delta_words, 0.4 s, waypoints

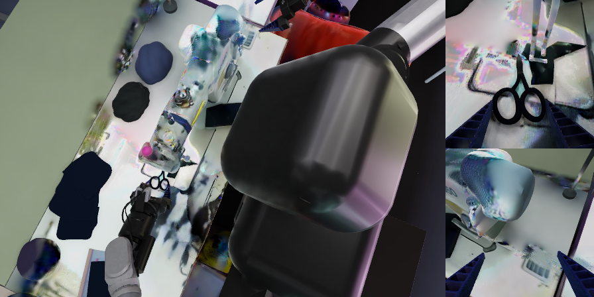R 122 701 575, -80 60 -8, -11 -2 99, 103. L -236 888 27, 15 62 77, 98 2 -20, 73. Camera 899, 0 98 18, 100 0 0

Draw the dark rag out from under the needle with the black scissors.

L right 30 near 5 ccw 4 close 41
